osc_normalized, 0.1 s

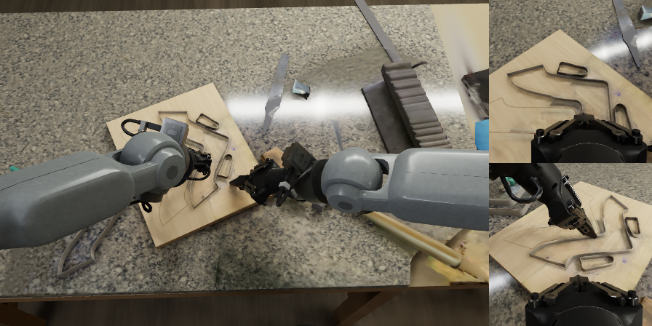R 514 -25 23, 42 59 -69, 82 -58 0, 0. L 593 28 25, 51 -27 -82, -48 -88 -1, 2. Camera 119 26 856, 46 -9 -88, -19 -98 0

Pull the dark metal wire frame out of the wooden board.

[0.000, 0.000, 0.000, 0.000, 0.000, 0.000, 1.00, 0.002, 0.000, 0.026, 0.000, 0.000, 0.000, 1.00]
